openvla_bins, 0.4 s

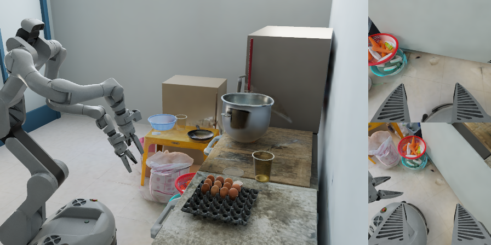R -265 141 1965, 24 81 53, 64 28 -72, 119. L -320 277 2257, 49 85 21, -13 31 -94, 119. Base. Camera 904, 0 -94 -34

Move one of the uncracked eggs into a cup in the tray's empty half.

106 138 35 100 143 164 252 128 128 128 128 128 128 253 128 128 128
